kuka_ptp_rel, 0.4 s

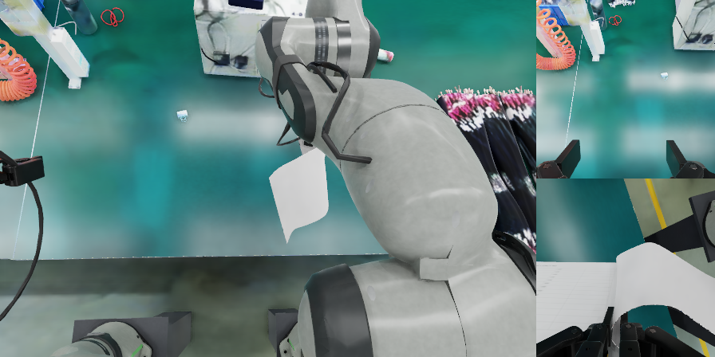R joints 39 10 -36 -114 4 100 109, 472 -219 326, -39 -5 -92, -87 34 35, 11. L joints 5 -64 6 -160 2 126 7, 352 307 501, 50 0 -86, 0 -100 0, 88. Camera 163 -54 1047, 28 -9 -96, -2 -100 8

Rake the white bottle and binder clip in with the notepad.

R: PTP_REL {A1 2.51, A2 2.33, A3 -0.40, A4 -4.17, A5 -13.67, A6 5.22, A7 5.21}
R: GRIP(0.0)
